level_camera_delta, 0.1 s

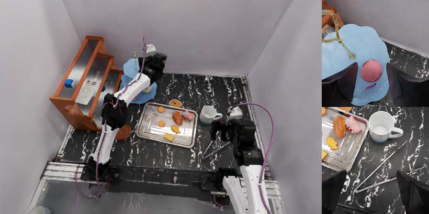R 308 766 392, -12 53 84, 99 0 15, 91. L -74 736 779, -40 32 86, 91 4 41, 55. Camera 973, 2 83 56, 100 -2 0

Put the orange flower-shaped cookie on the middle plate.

R500500500500500500501 L523446465510513493499
